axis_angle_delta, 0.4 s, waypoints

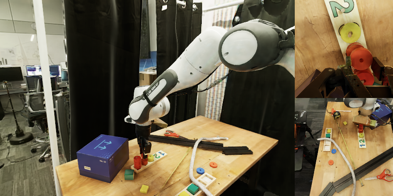R 676 -3 68, 0 0 -100, -93 36 0, 35. Camera 143 480 537, 70 -67 -24, -70 -71 -2

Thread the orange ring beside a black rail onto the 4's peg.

position: 0.2 0.1 -0.2; rotation: 0.68 0.35 -0.64 0.1; gripper: 2.5
